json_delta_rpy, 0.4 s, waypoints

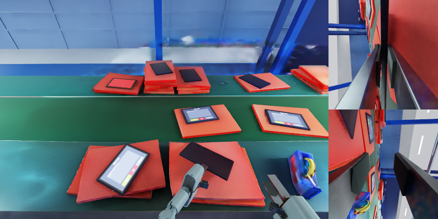R 395 -401 211, 99 5 -9, 9 0 100, 39. L 504 -183 119, 74 -58 -34, -30 18 -94, 9. Base. Camera 117 1 807, 77 0 -64, 0 -100 -1

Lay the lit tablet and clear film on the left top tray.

{"right": {"position": {"x": 0.0, "y": 0.1, "z": 0.1}, "rotation": {"roll": 0.0, "pitch": 0.0, "yaw": 0.1}, "grip": 0.43}, "left": {"position": {"x": -0.1, "y": 0.1, "z": -4.9}, "grip": 0.00}}
